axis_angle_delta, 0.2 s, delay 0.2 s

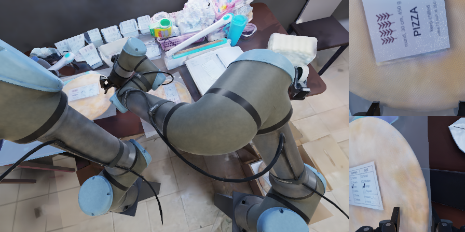R 434 420 133, -20 62 -76, 17 -74 -65, 40. L 365 679 130, -5 1 -100, -96 -26 4, 88. Camera 80 -10 760, 39 14 -91, 15 -98 -8

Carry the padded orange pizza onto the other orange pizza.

right position: 0.1 -2.4 0.5; rotation: -0.02 -0.05 -1.00 1.4; gripper: 3.9
left position: 1.1 -3.0 -0.1; rotation: -0.25 -0.27 -0.93 2.0
